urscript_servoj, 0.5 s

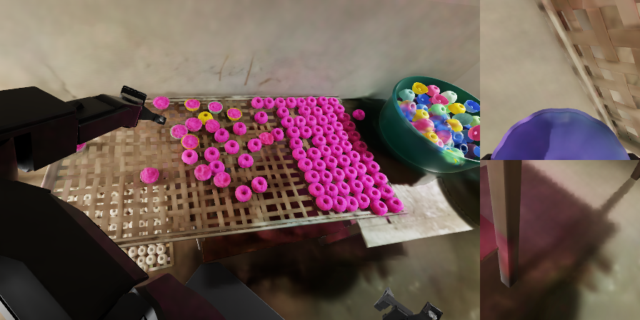R joints 9 11 -2 -103 0 -2 35, 515 -286 -17, 85 -12 -51, -4 -98 18, 99. L joints 14 -91 -45 75 4 -19 -30, 433 759 131, 41 68 -61, -74 -15 -66, 63. Torso joints 107. Base. Camera 195 218 681, 48 22 -85, 59 -79 13
servoj([0.1638, 0.1845, -0.0331, -1.7982, -0.0064, -0.0351, 0.6191]) # right
rq_move(2) # right
servoj([0.2502, -1.5820, -0.7833, 1.3116, 0.0756, -0.3364, -0.5218]) # left
rq_move(96) # left
set_torso([0.107])
set_base([0.000, 0.000, 0.0000])

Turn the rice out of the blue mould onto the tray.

servoj([0.2456, -1.5862, -0.7769, 1.5796, 0.4923, 0.0315, -0.7154]) # left
rq_move(106) # left
set_base([0.000, 0.000, -0.0006])
